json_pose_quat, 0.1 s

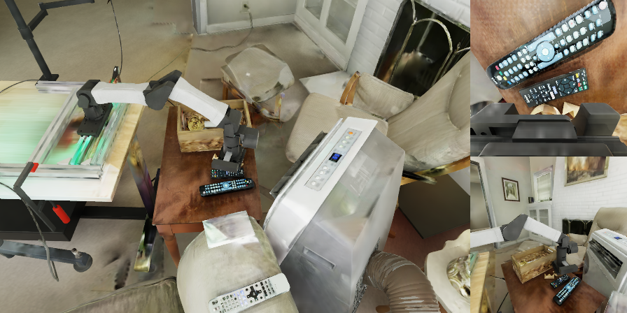R 521 -53 34, -2 2 -100, -97 23 2, 42. Camera 543 -869 943, -1 67 -74, 100 2 0
{"arm": {"position": [0.521, -0.053, 0.034], "rotation": [0.001, 0.619, -0.786, -0.013], "gripper": 0.042}}

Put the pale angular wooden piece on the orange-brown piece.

{"arm": {"position": [0.524, -0.054, 0.047], "rotation": [-0.001, 0.619, -0.786, -0.008], "gripper": 0.051}}
